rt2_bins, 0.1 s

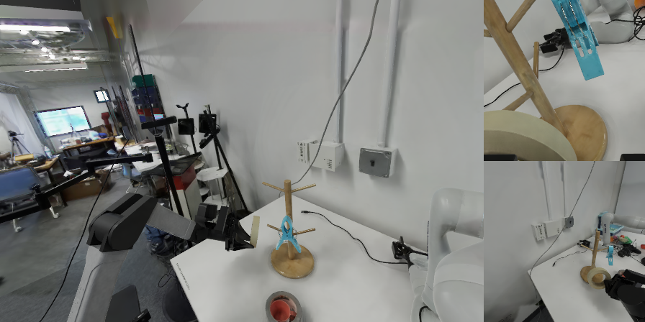R 515 96 115, 72 -66 -23, -69 -64 -34, 18. Camera 213 -386 641, 51 79 -33, 81 -58 -13

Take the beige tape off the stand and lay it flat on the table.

0 121 132 124 135 140 133 255
